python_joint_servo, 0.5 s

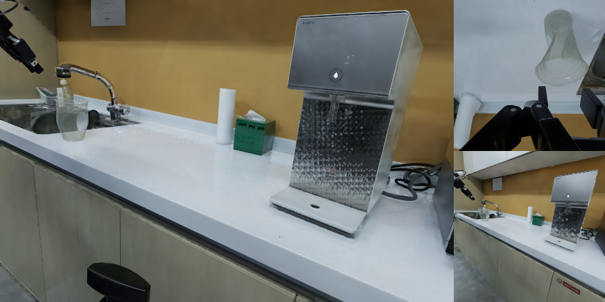R joints 52 -1 0 -125 -51 137 89, 449 427 231, 65 -3 -76, 6 100 1, 36. Camera 58 -500 268, 82 51 -27, 55 -83 9
arm.servo_j([0.909, -0.021, -0.005, -2.183, -0.898, 2.399, 1.561])
arm.gripper.move(0.036)

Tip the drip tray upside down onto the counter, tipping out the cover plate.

arm.servo_j([0.848, 0.017, -0.087, -2.176, -0.657, 2.434, 1.344])
